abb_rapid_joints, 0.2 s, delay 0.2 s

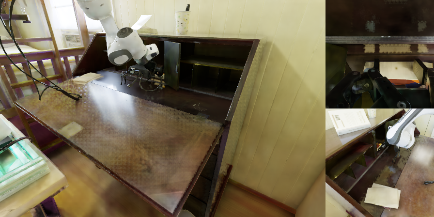R joints -32 49 29 -107 26 197 -48, 756 -133 15, 69 -1 -73, 1 100 0, 54. Camera -6 -693 294, 73 50 -47, 56 -83 0
MoveAbsJ [-32.3,48.7,28.7,-107.0,25.9,197.1,-47.7], vmax, fine, tool0;
g_MoveTo 53.8;

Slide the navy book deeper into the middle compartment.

MoveAbsJ [-31.8,48.3,28.4,-106.6,26.1,196.6,-47.7], vmax, fine, tool0;
g_MoveTo 54.0;
